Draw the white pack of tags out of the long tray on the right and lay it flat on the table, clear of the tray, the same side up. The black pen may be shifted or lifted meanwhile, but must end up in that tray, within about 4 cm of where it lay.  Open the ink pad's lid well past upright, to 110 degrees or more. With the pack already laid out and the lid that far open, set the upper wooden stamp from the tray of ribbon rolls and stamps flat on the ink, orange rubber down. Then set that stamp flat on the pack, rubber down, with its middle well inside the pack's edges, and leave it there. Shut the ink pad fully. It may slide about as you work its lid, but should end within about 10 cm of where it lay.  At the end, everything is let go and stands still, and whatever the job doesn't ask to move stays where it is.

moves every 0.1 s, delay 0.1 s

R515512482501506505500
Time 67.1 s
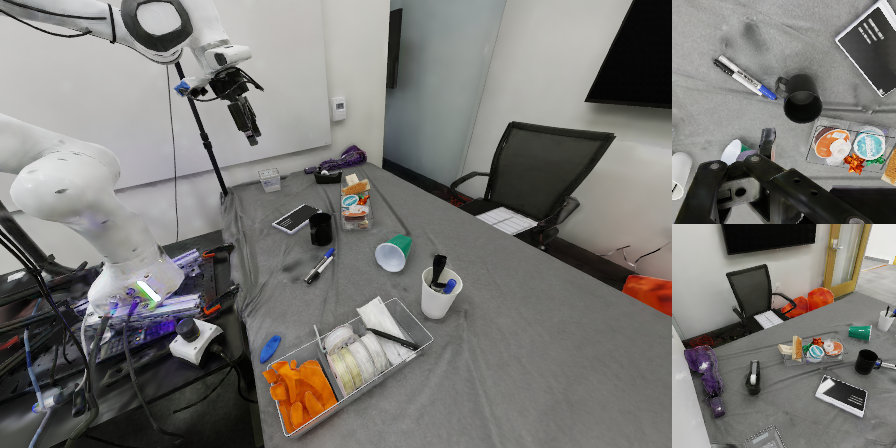C535 R442548418521598502484501599084e328472352

R530525464502513509500
R545536449502518513500
R554542442502520515500
R558544442503522516500
R560542443503524516500
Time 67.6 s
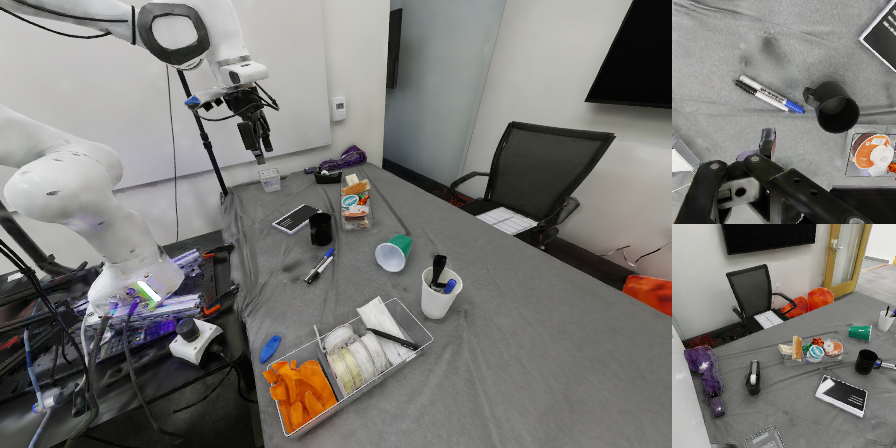C535 R453559401508600502505497600084e338468357

R562540444504525516500
R563540446504527516500
R563540447505528515500
R564541447505529514500
R563541447504529512500
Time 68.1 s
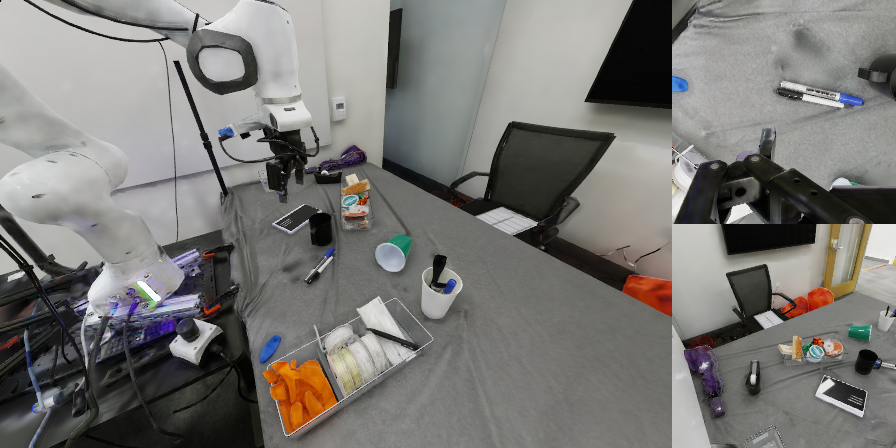C535 R470573380492599507534496594084e363463363

R563541446503529510500
R563541446502529508500
R564541446502529507500
R564542445501527505500
R565542444501525504500
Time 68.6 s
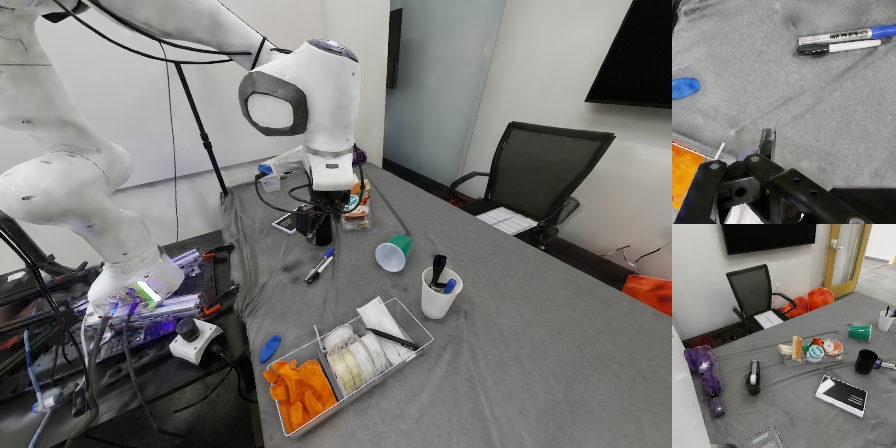C535 R490590357486598516567498574084e394470363

R565543443500523503500
R565544443500521502500
R557548452500518501500
R549552461500515501500
R534555480500510501500
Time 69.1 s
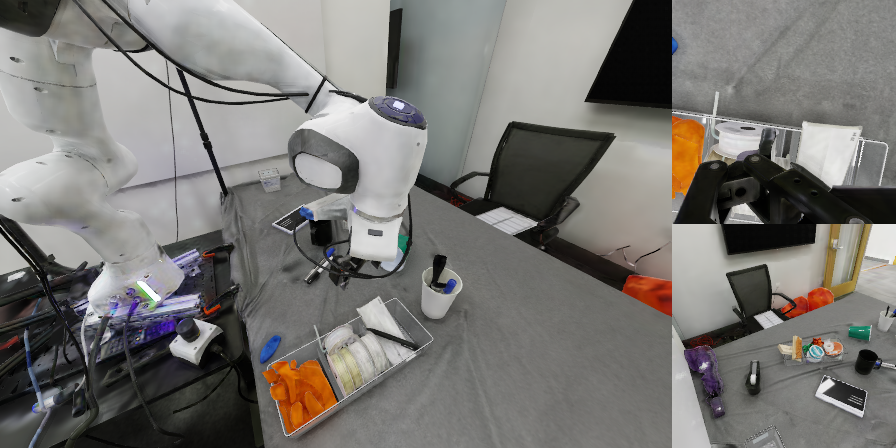C535 R507604338487597519582500557084e414481360

R522557495500506500500
R515540502500504500500
R511521504
R511505502
R511496501
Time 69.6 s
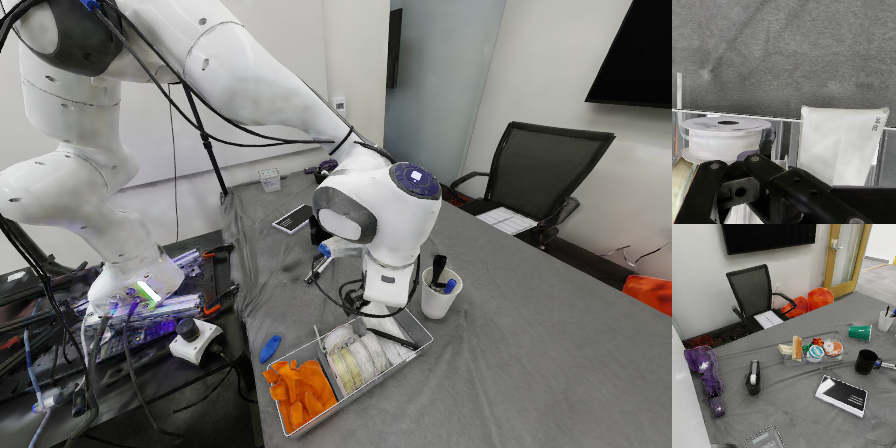C535 R511622335486597519585502553084e425492358

R509494501
R507496501
R505497501
R502499500
hold
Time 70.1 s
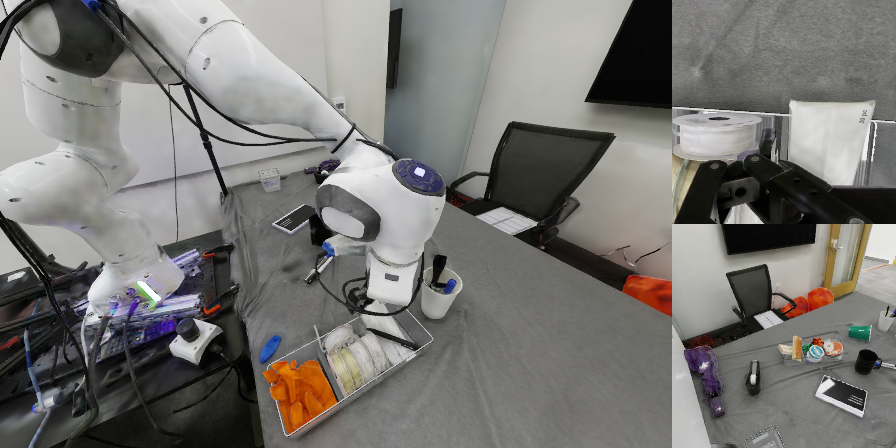C535 R513620336488597519586500552084e425493358

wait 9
R497506506
R494513511
R494520512
R493525510
R495523506
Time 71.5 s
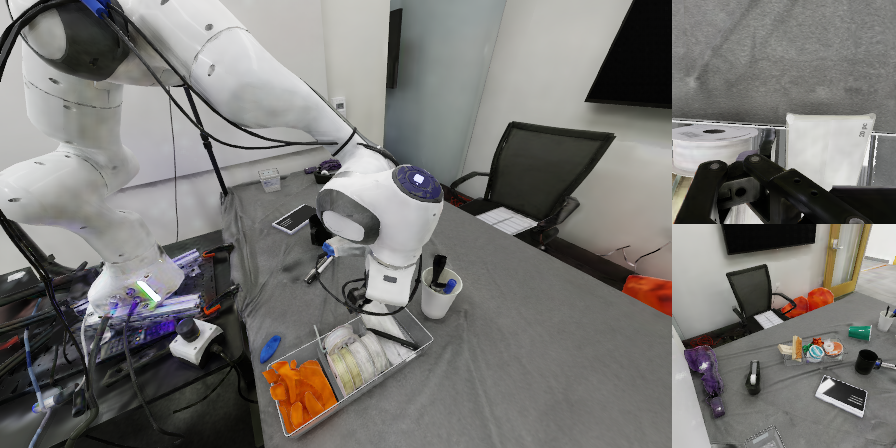C535 R512624338487597521586501552084e426493358

R496519503
R498511501498501498483
R499505500498501498483
R499501499498501498460
R499500500498500498460
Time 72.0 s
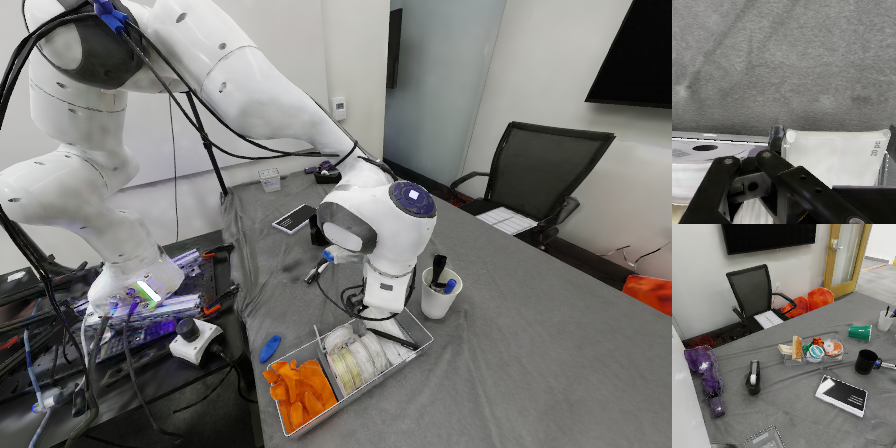C535 R511629340486597521586501551069e428496358

R498498500498500498460
R498498500498500498460
R498498499498500498460
R498497499
R496493502503500501490
R494488505509500504490
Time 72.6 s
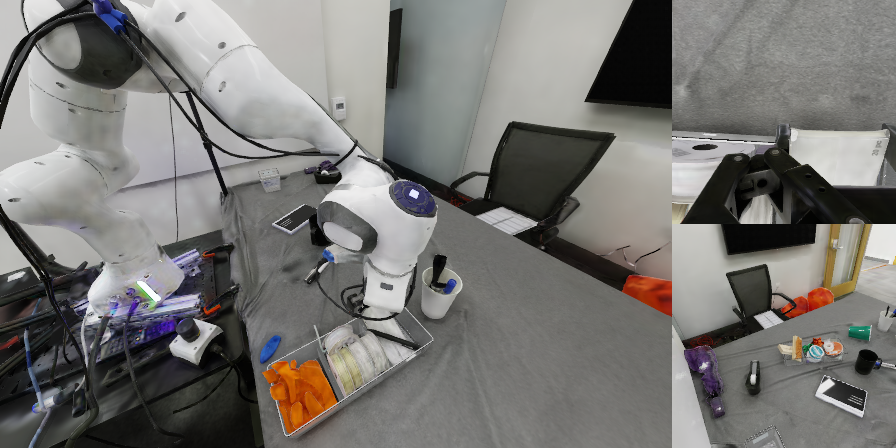C535 R512629340486597521586501551065e427496358

R491481511512500506490
R490476514514500507490
R487472519513499506490
R485469524512498505490
R480465531506498502490
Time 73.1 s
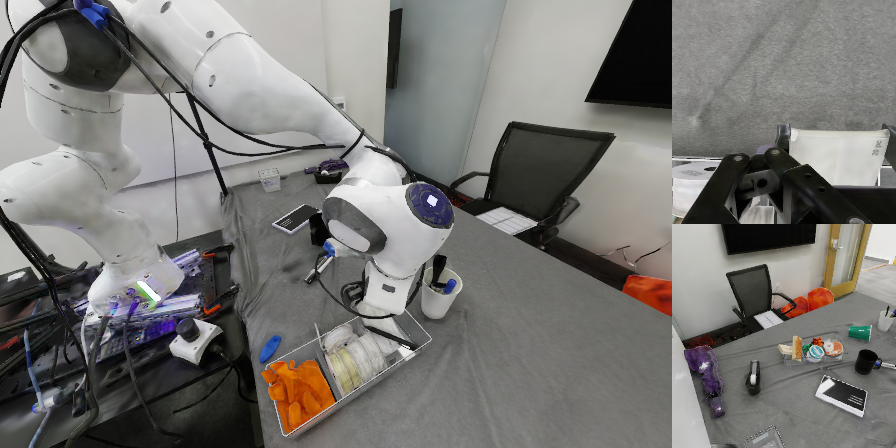C535 R509623344479591535587502549065e426495355

R477460536500498498490
R470457544492498494490
R462455551485499490490
R465466538485499491490
R468477523489499494490
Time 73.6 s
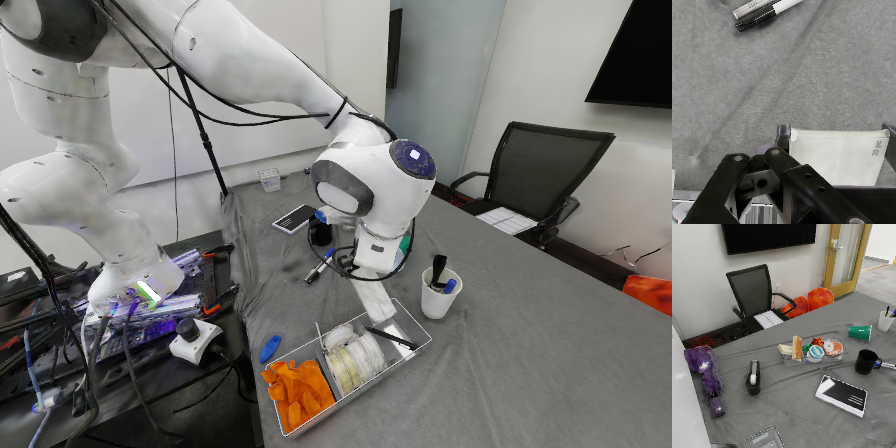C535 R504610361482593531586500551065e418485360

R474488505493500497490
R481496492495501498490
R487500489496501498490
R490500491496500498490
R491498496497499499490
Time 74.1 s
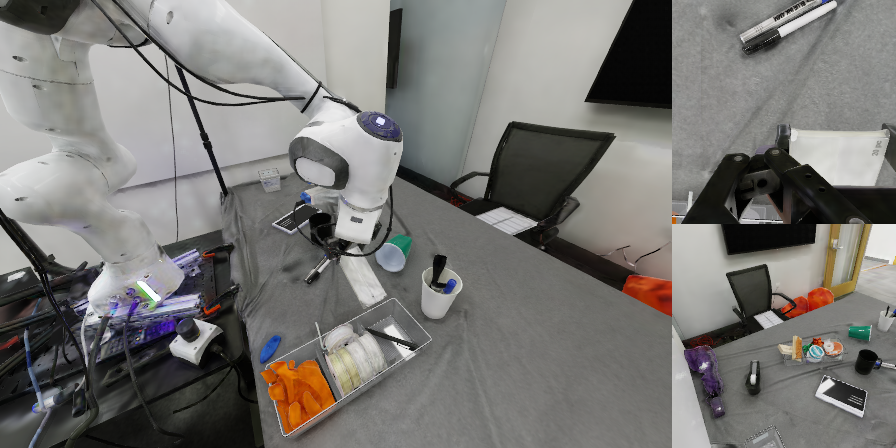C535 R500607362484595527586500550065e411479364

R494497500
R497497502
R499498502
hold
hold
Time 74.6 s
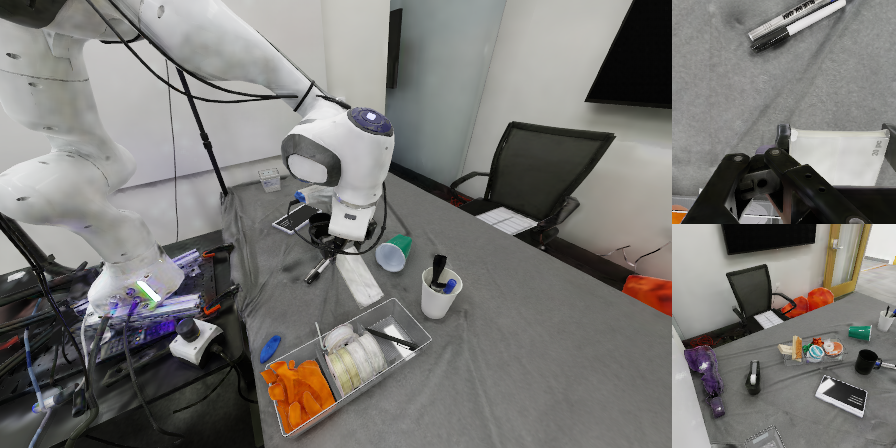C535 R498606362485596525586500551065e408477364

R501502499
R502502499
R502502499
R502502500
R502502500
R502502500
R502502500
R502502500
R502502500
R502501500
R502501500
R502500500
R502500500
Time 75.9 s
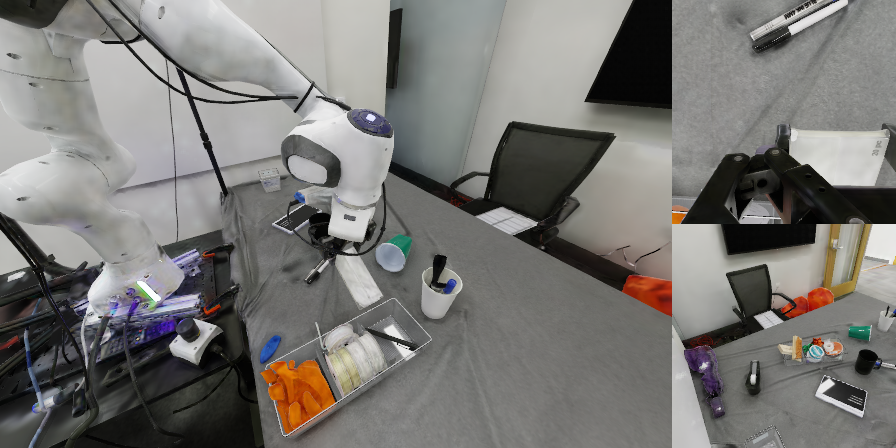C535 R497607362484596525586501551065e409477364

hold
hold
hold
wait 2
R501495506494511501490
R502490512487522503490
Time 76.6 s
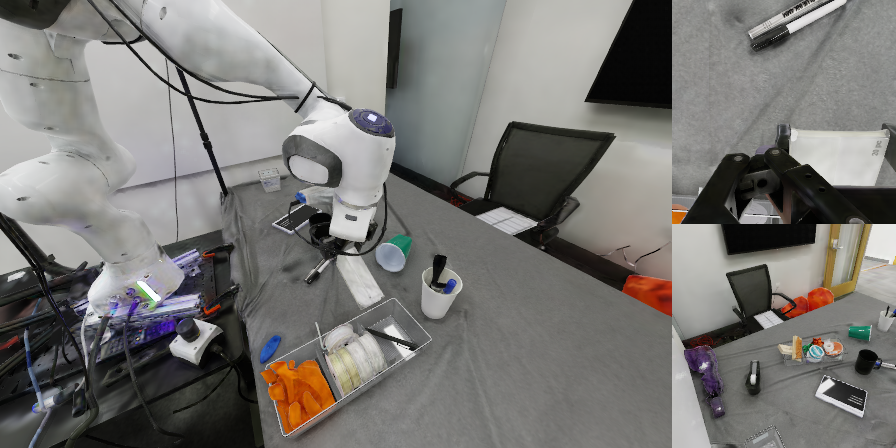C535 R498607362485596525586501550065e409477365

R503487517481531502490
R502484520479535501490
R499486520479537499490
R496489517479538498490
R493503513479538496490
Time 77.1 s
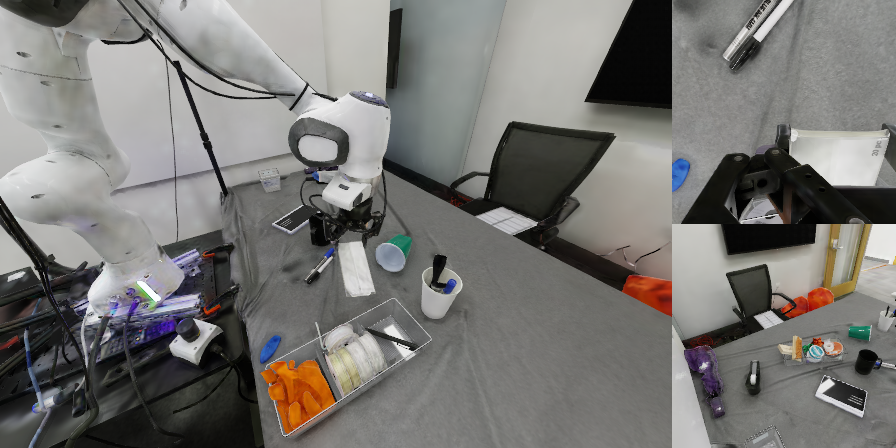C535 R502604369488599504599512507065e408477371

R493515512480538495490
R493540511484532495490
R494562510487526495490
R496575505490520496490
R498579502491515497490
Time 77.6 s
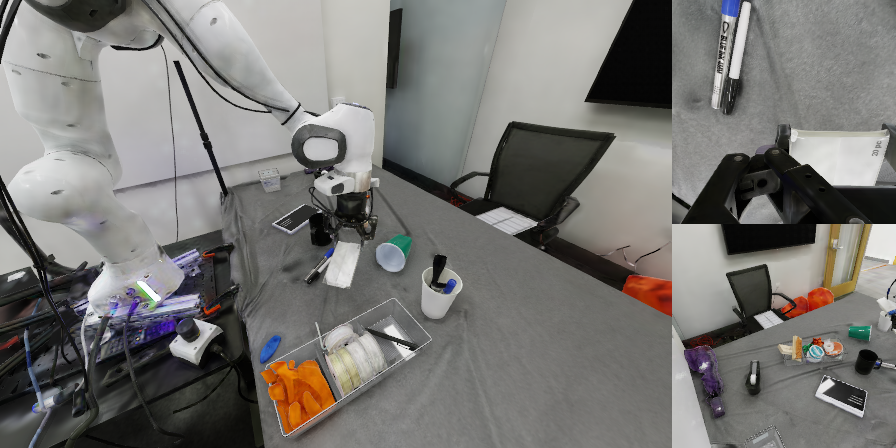C535 R501617375492599488594504467065e411481379

R499568498494510498490
R501555498496505499490
R504539498498503499490
R505528499
R504519502
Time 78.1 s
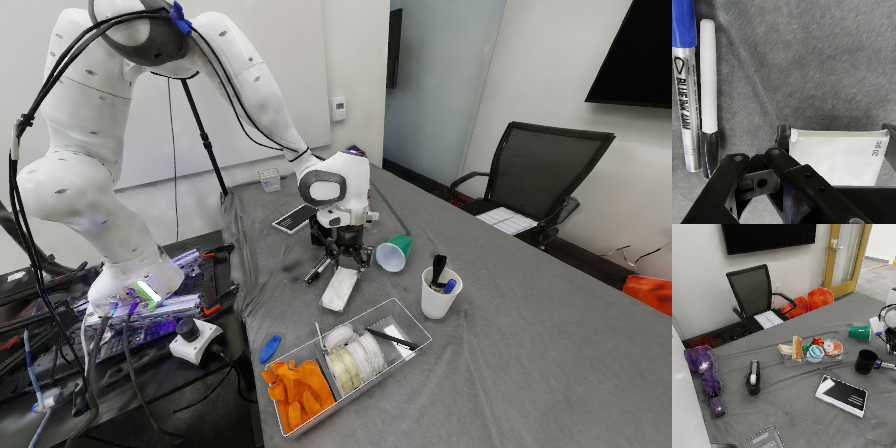C535 R500638374492598482592500461065e421491386

R502515503
R501509504
R500506504502502499490
R500503504503502499490
R500501505503502499490
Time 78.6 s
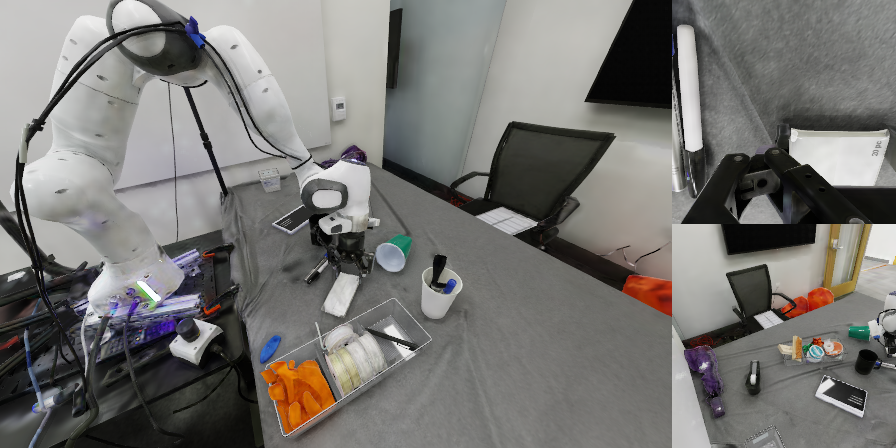C535 R501642373492598481592500461065e423494387

R499501504
R499501504
R498501503
R498501502
R498501500
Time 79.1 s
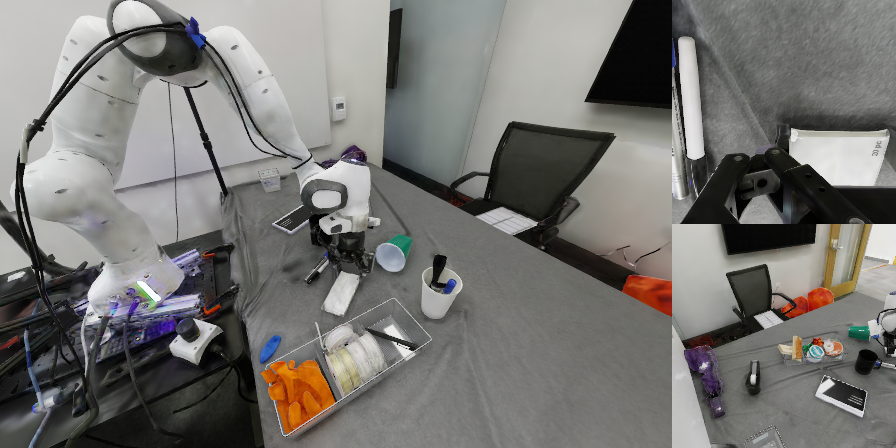C535 R501642375493598483591500459065e423494387

R498500499
R498500499
R498500499
hold
hold
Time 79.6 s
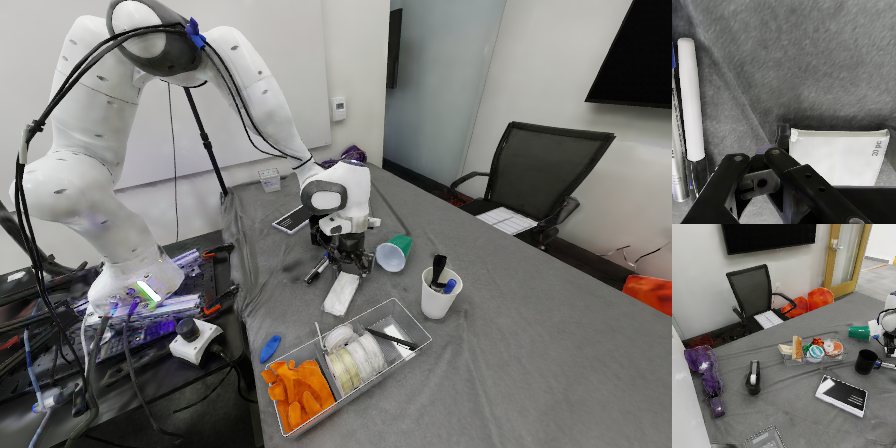C535 R501642375493598483591500458065e423494387

hold
hold
hold
hold
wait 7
R500498500500500500519
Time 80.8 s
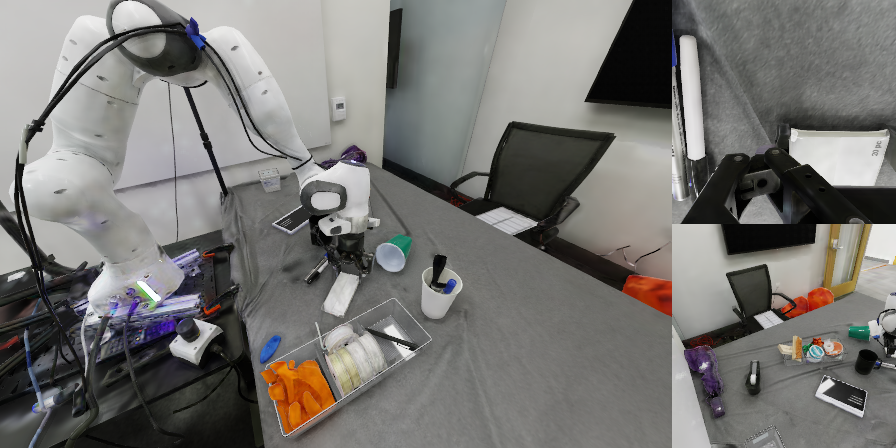C535 R501642375493598484591500459065e423494387

R500498500500500500519
R499499500500500500519
R499499500500500501514
R499500500500500501506
hold
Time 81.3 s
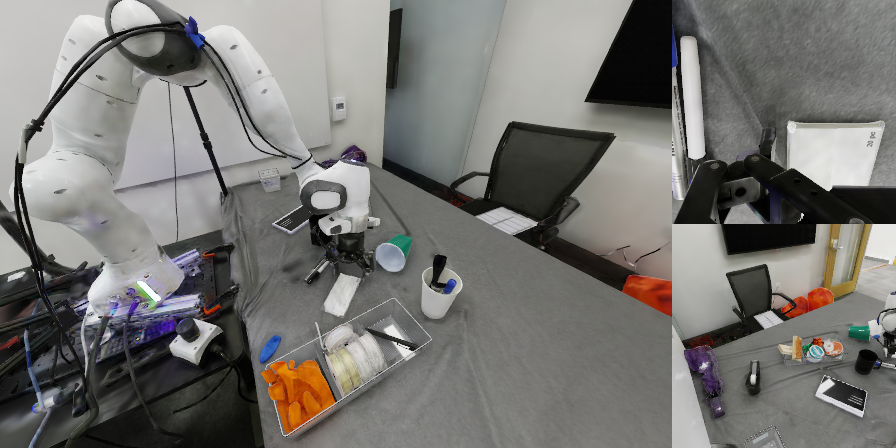C535 R501642375493598484591500459084e423494387

hold
hold
hold
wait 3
R500481501
R500463502
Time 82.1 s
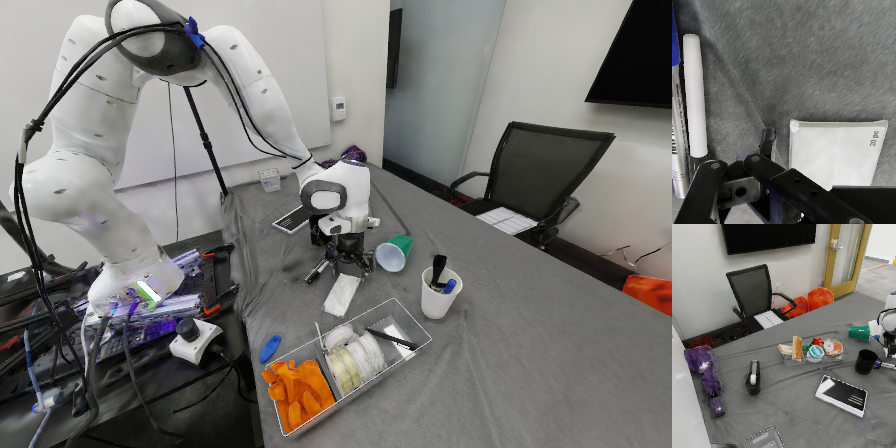C535 R500642375492598484591501459084e421492386

R494442512501500501500
R488427520501501503500
R479420529502501504500
R473419534502502505500
R468426539502504506500
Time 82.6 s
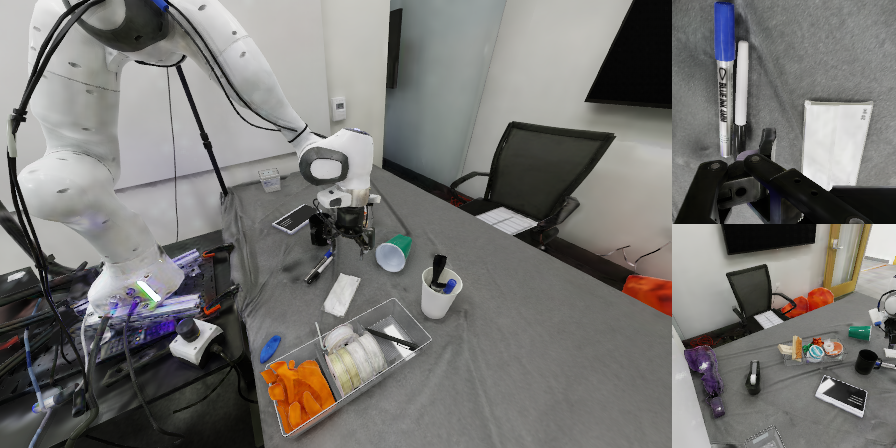C535 R499622382488599488591507459084e413484384

R465433543502505507500
R461449552503507509500
R458463560505508512500
R458480567505510514500
R460491570505510515500
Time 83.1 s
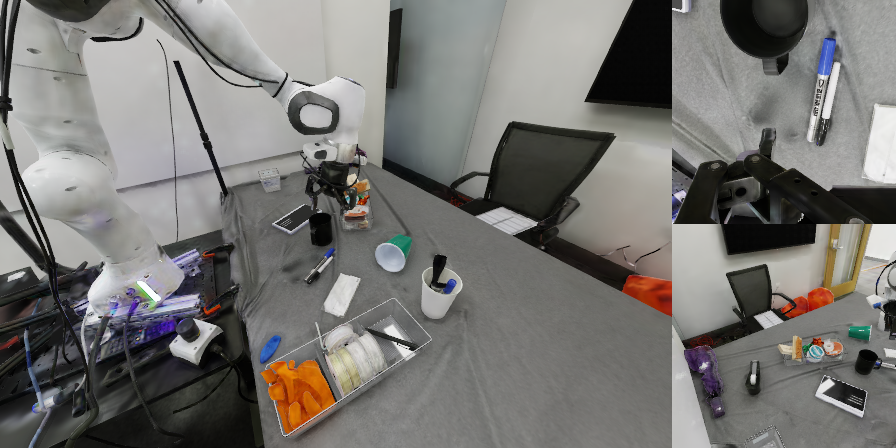C535 R484598402474597497588522458084e400474381

R462501572504510515500
R463507572504510516500
R466519571503510515500
R469529569502509515500
R472544564501508513500
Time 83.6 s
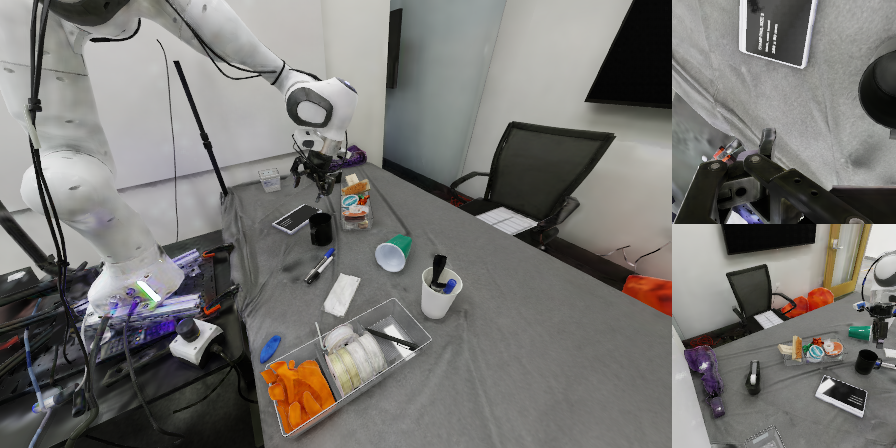C535 R466596430455589511577544455084e400475386

R475555561500507512500
R480562552499507510500
R486567545498506508500
R495564531498506505500
R502559521498505504500
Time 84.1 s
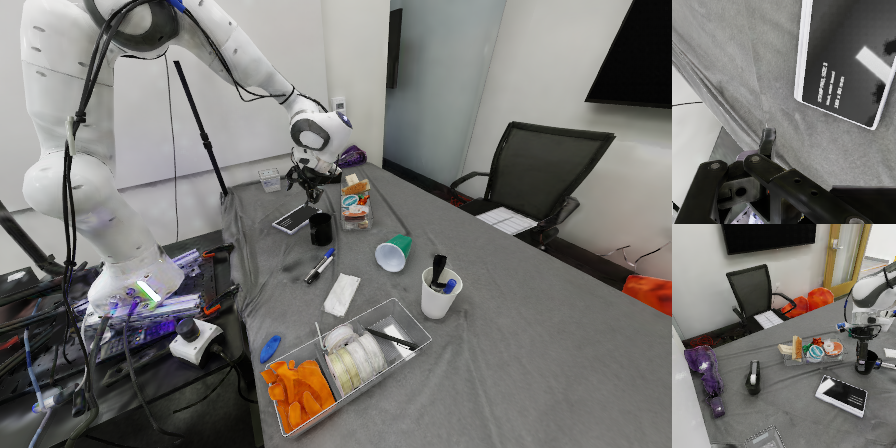C535 R452614451442579518567559455084e408484395

R506554512499504503500
R508552508500503503500
R510540505
R511530503
R512520502
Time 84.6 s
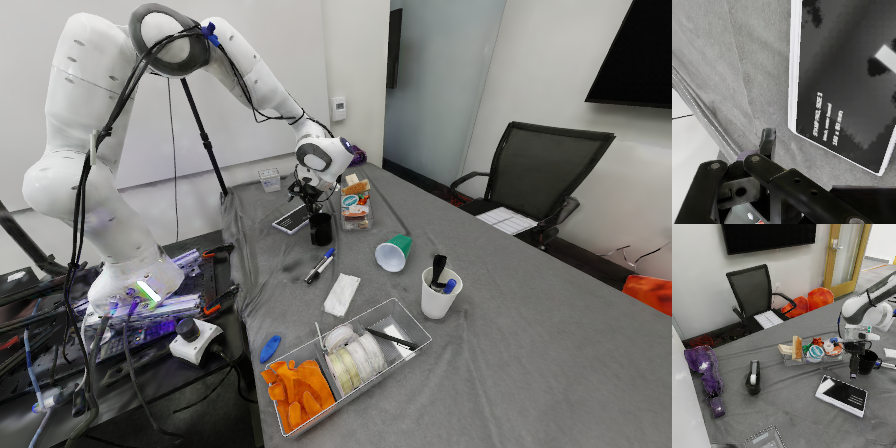C535 R450627454438575520562564454084e415493400

R511514502498501498500
R508511502
R505508501
R502505499
R500503498
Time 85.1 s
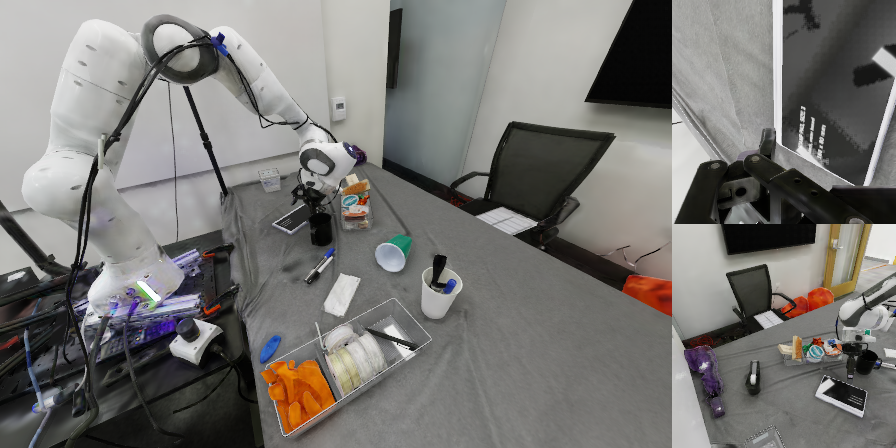C535 R453630455439576521563563454084e417496401

R499500498
R499499498
R499499498
R499499498
R499499498
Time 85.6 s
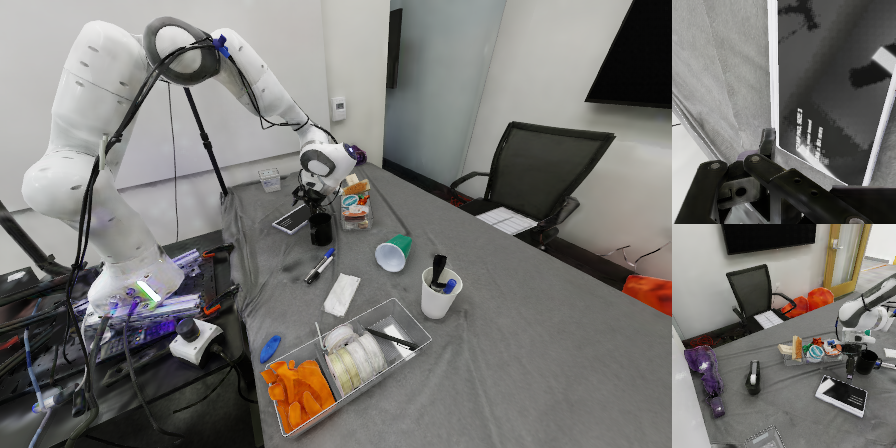C535 R453631455439577520562562453084e417496401

R499499499
hold
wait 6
R500498499
R500498499
hold
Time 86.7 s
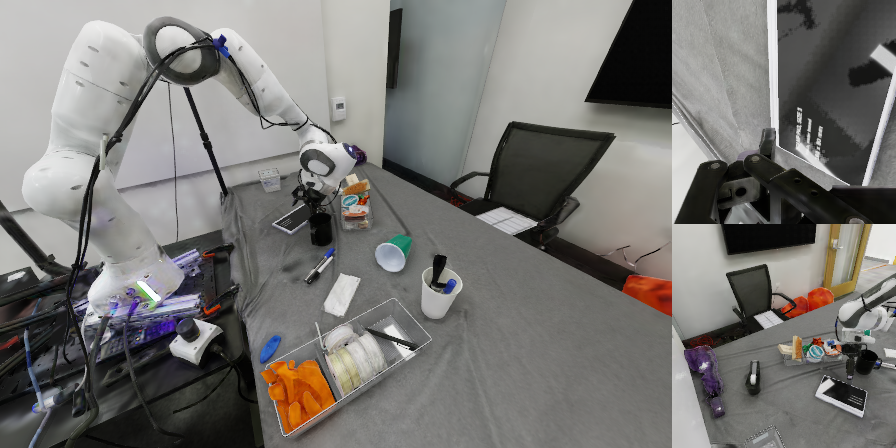C535 R453631455439577519563562453084e417496401

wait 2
R499500498
R499500498
R499503500
R499506501
R499506501
R499509503
R499511504
R499511504
R500513504
R500514504
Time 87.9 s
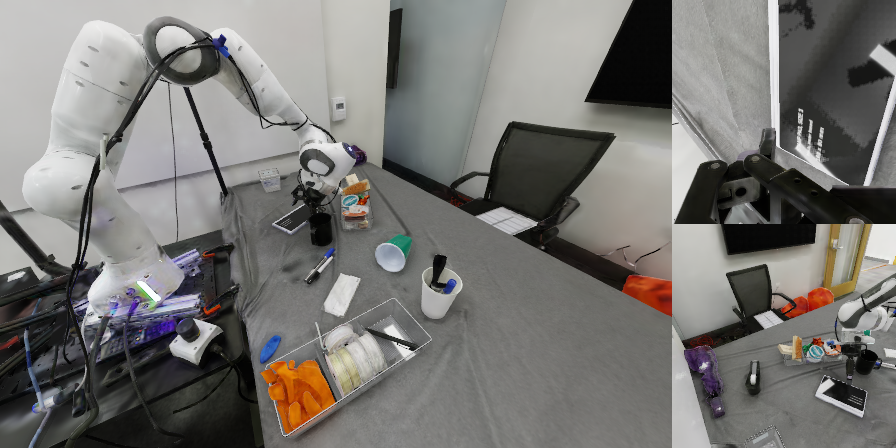C535 R453631455439577519563562453084e417496402

R501515504
R501515504
R502515504
R502515504
R502515505
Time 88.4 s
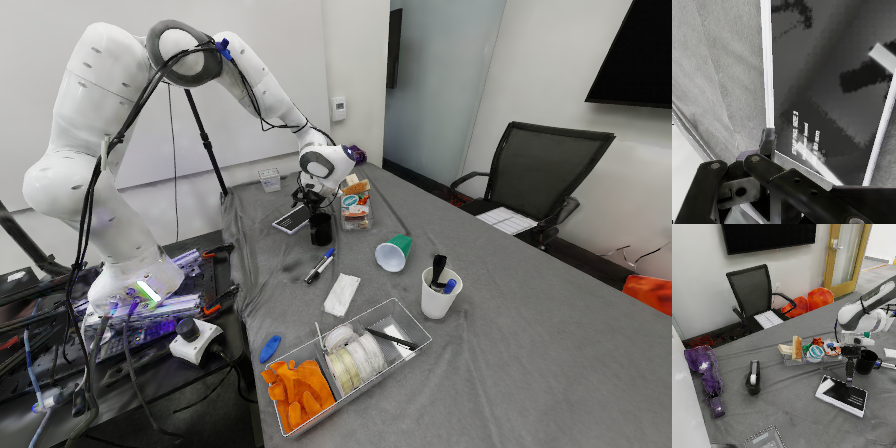C535 R452634455439577519563561452084e417497402

R502515505
R503515506
R503515506
R503515507
R503515508
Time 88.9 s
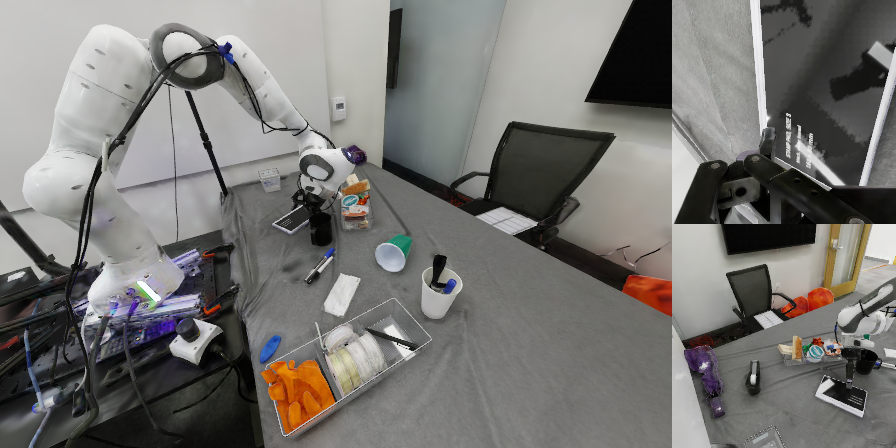C535 R452636454439577518563561451084e418498403

R503515508
R504515508
R504514508
R500500500500500500500
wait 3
R499499501500500500460
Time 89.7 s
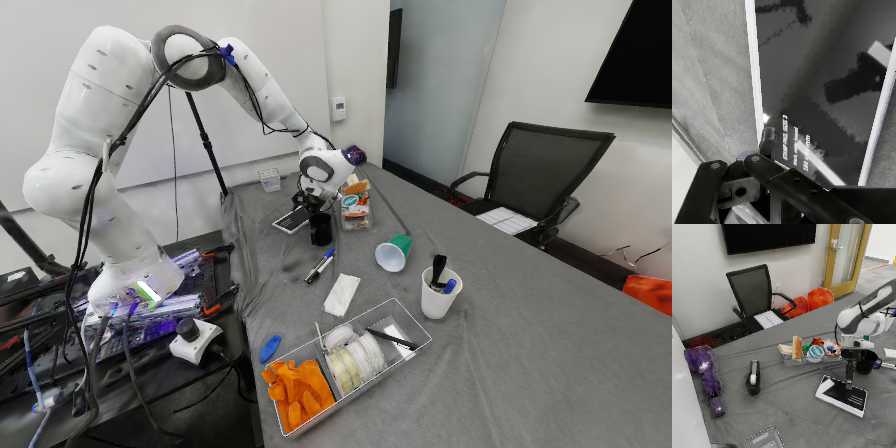C535 R452637454439578518563560451084e418499403

R498499501500500500460
R498499501500500500460
R498499501500500500460
R494485504500500500460
R489470508500500500468
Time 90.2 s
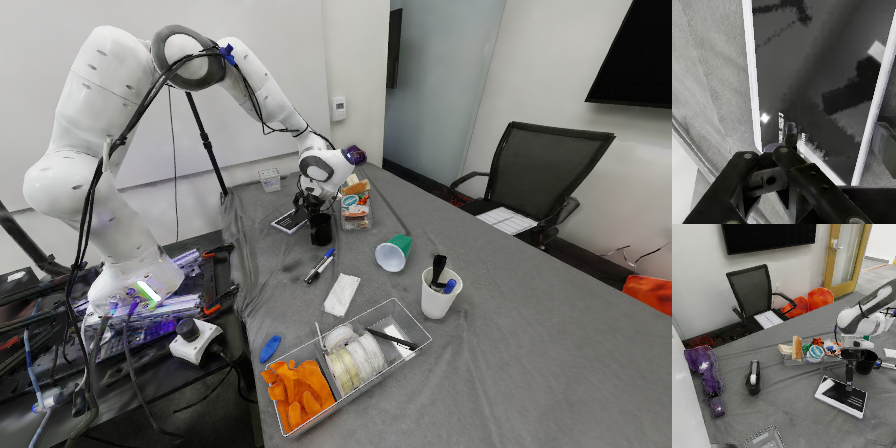C535 R452637454440578518563560451047e417498403

R489472507500500500477
R490477504500500501485
R492488500500500501540
R494499496500500502540
R495503496500500502540
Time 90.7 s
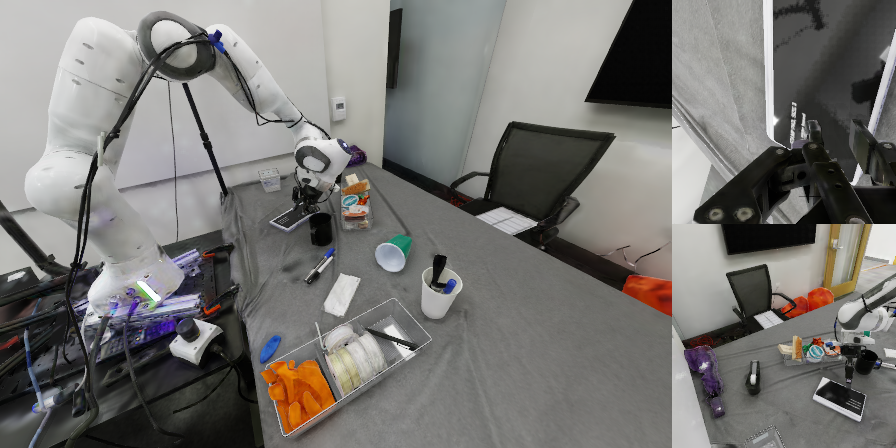C535 R450630457441578518564559451029e415494402

R496503497500500502540
R498502498500500501540
R499501499500500501539
R500501499501500501531
R500501499501500501523
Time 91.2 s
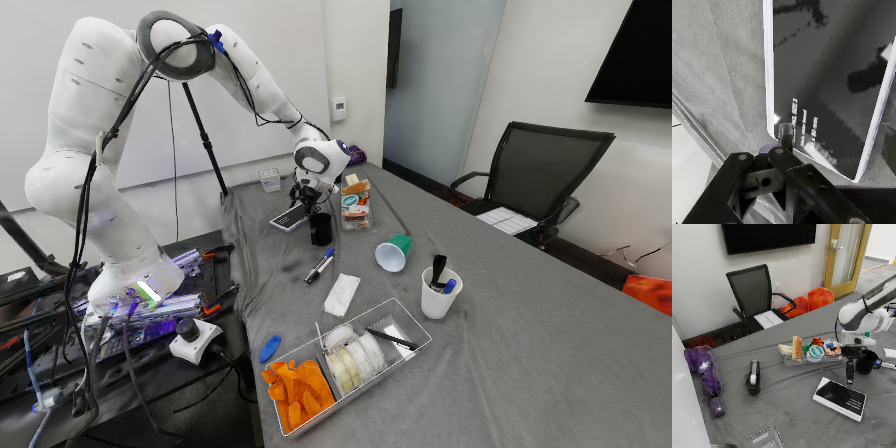C535 R449630456440578518563560451069e414494402

R500501499501500501515
R500501499501500501507
hold
hold
hold
hold
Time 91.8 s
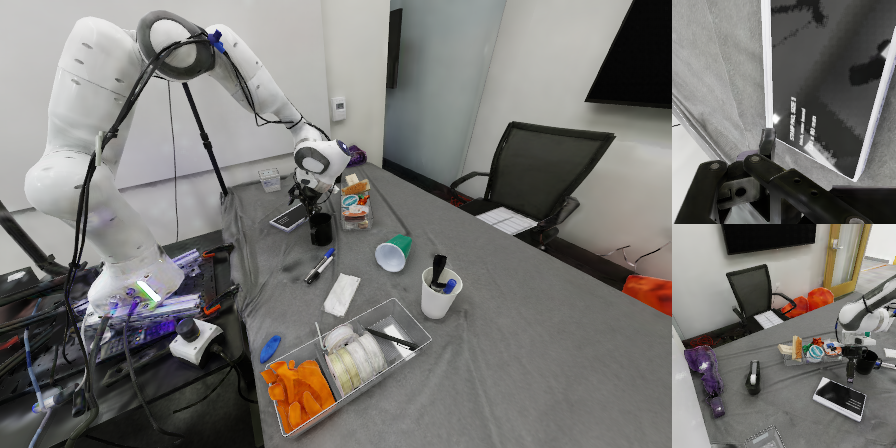C535 R449630456440578518563560450084e415494402

hold
R499501502
R499501502
R500501503
R500501503
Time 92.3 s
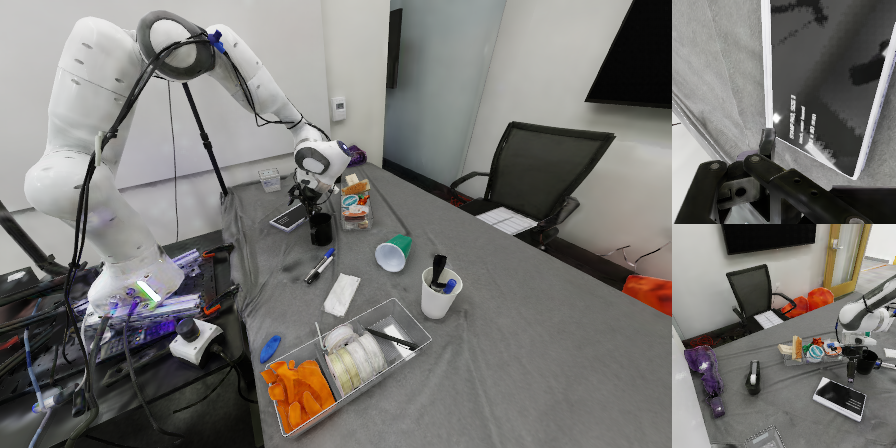C535 R449630455440578518563560451084e415494402

R500500503
R500500503
R501500502
hold
hold
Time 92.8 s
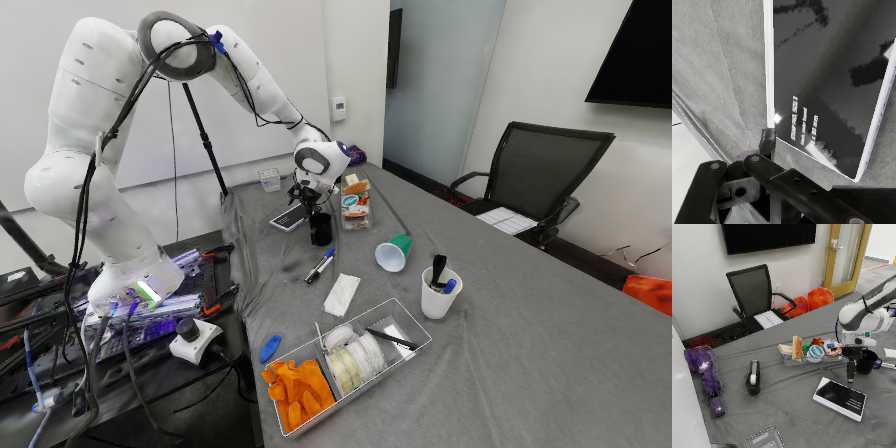C535 R449631456439577518563561451084e415494402

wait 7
R500502502
R500504504500501500500
R500505504
R500507505501502500500
R501508505
R502507505
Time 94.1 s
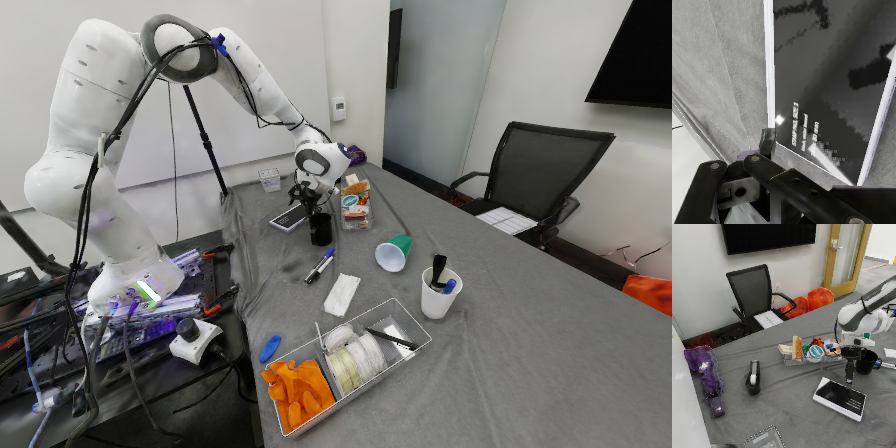C535 R448632457439577520562562451084e416495403

R503508505501502499500
R503509505
R503510504
R503511502
R503511501
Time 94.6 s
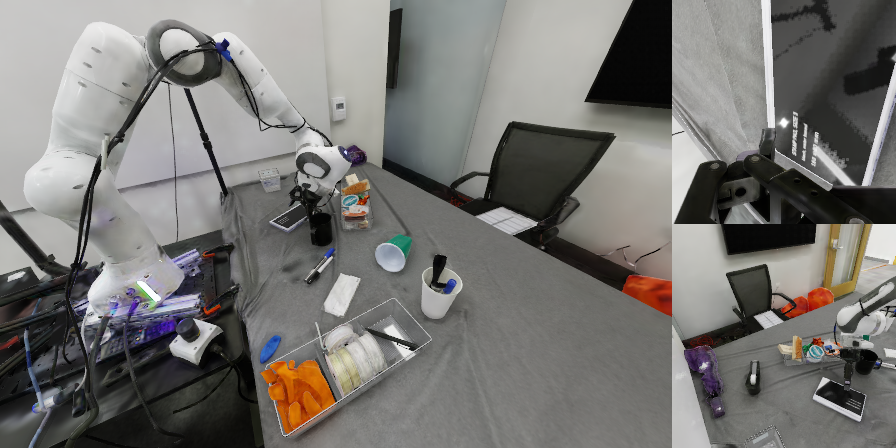C535 R448634459438576521561563451084e417497403

R503510501
R503510501
R503510501
R503510501
R503510501
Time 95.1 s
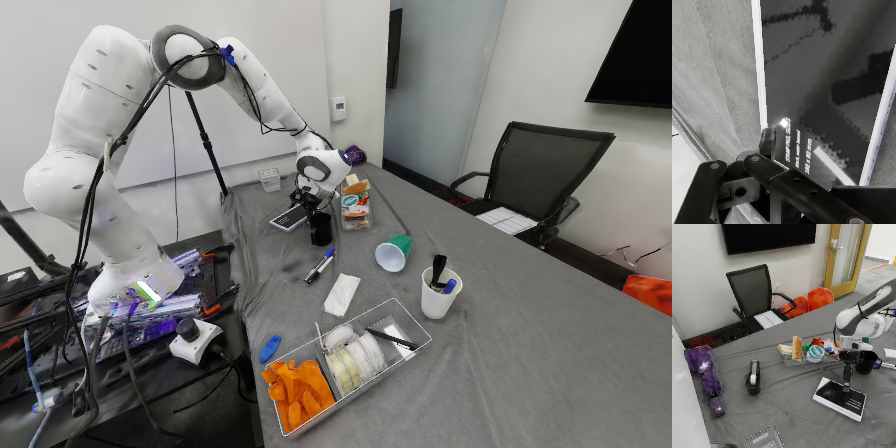C535 R448636459438576521560563451084e418499404

R503510501
R500500500500500500500
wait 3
R499499500500500500460
R498499501500500500460
R498499501500500500460
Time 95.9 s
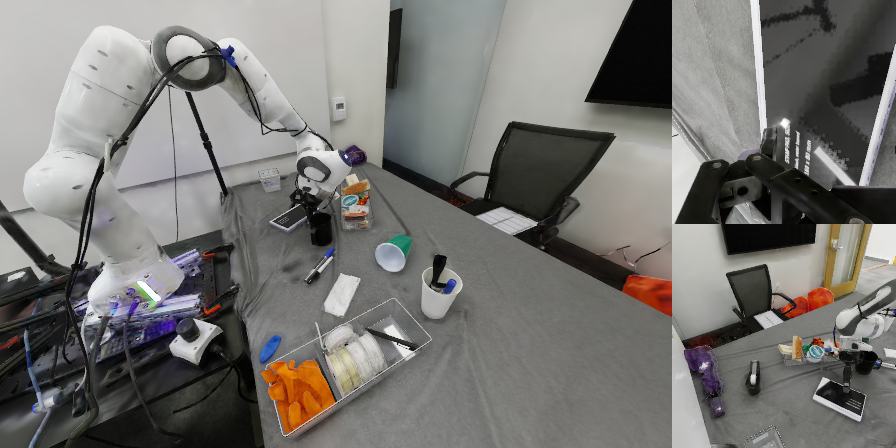C535 R448637459438576521560563451073e418499404

R499499500500500500460
R493483505500500500460
R487468509500500500468
R488469509500500500477
R489473505499501500485
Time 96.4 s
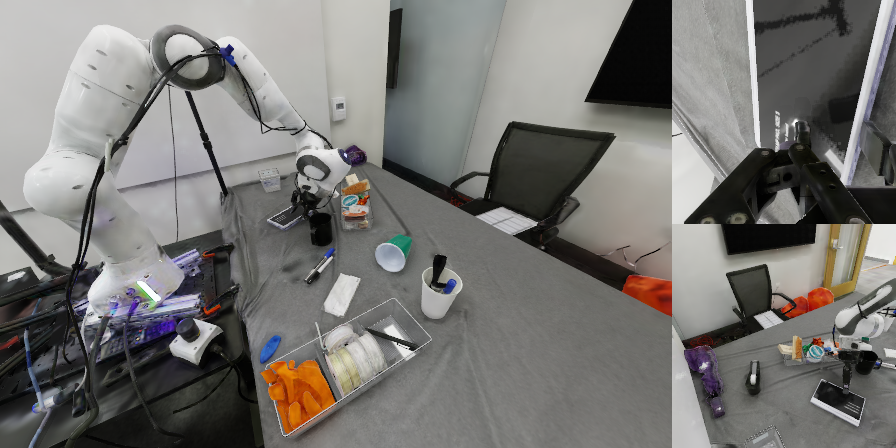C535 R448634461438575522561564452035e417498403

R491483500498502500540
R491493496497502500540
R491497495497502500540
R491497495497502500540
R493496496497502500540
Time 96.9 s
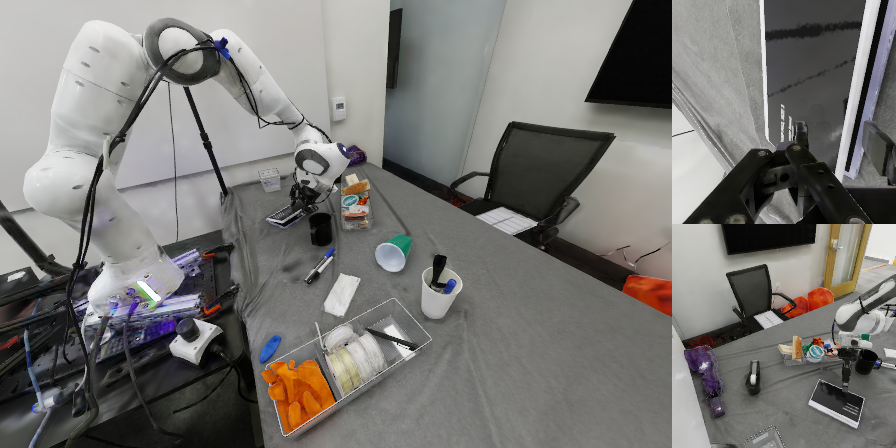C535 R447631462438575522561564453046e416496403

R494496497497502499534
R494495497497502499526
R494495497497502499518
R495495497497502499510
R497496498
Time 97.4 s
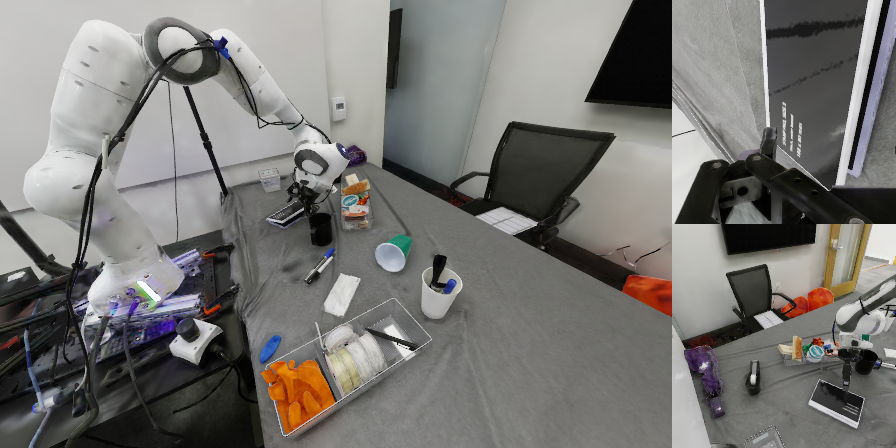C535 R446631462437575522560564452083e415495403

R499497498
R501500498
R502501498
R502502498
R501502499
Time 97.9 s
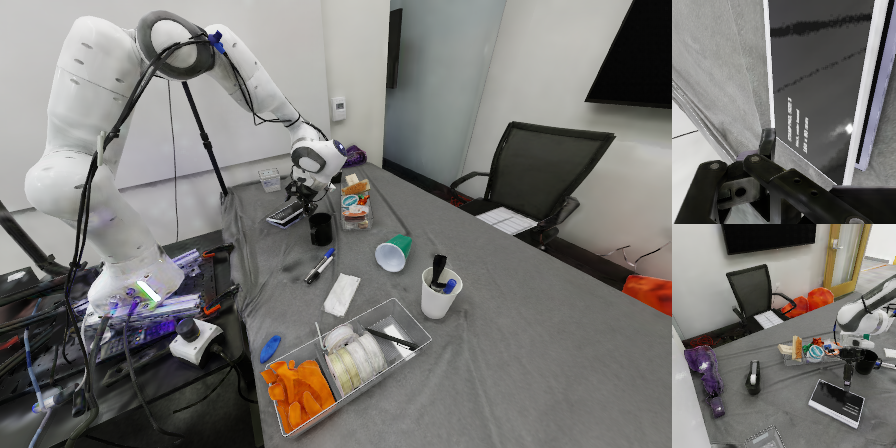C535 R445629461438576521560563450084e414493403

R501502500
R501501501
R501501501
R501501501
R501501501
R501501501
R501501501
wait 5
R502508511
R503515521
R502519520
